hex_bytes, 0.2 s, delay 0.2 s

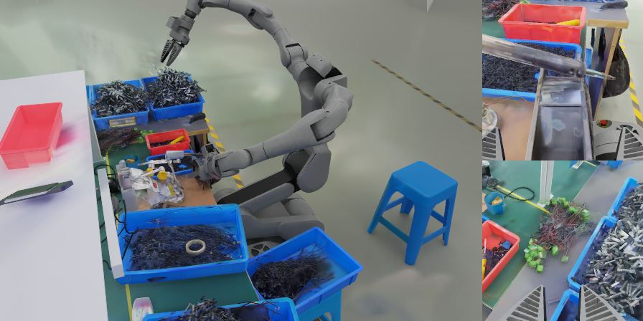R -369 771 1989, -49 80 -34, -72 -16 67, 35. L -166 1052 1448, -35 63 70, 89 0 45, 119. Camera 1112, 0 56 83, 100 0 0

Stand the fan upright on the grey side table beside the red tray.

800800800800800800B3A7FC8048057FE7F9810839
